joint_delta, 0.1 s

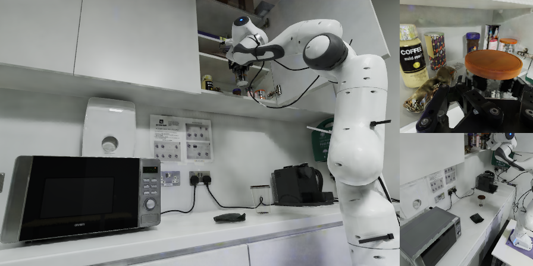R joints 30 -17 -18 -74 -58 123 -138, 541 -80 798, 84 -53 -14, -53 -85 1, 73. Camera -351 599 124, 88 -39 27, -39 -92 -5

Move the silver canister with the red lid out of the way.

R501519481517515515494459
